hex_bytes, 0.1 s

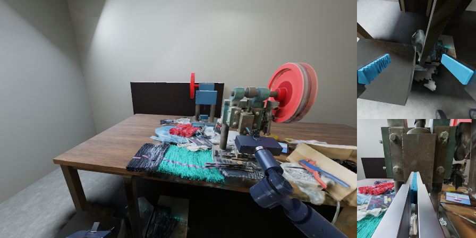R 364 252 594, 14 -18 97, 99 0 -14, 0. L -396 773 437, 3 69 72, 100 -3 -2, 92. Base. Camera 463, 0 31 95, 100 -1 0

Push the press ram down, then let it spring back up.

82C8038148037ED804FFF800800800800800800016800800800
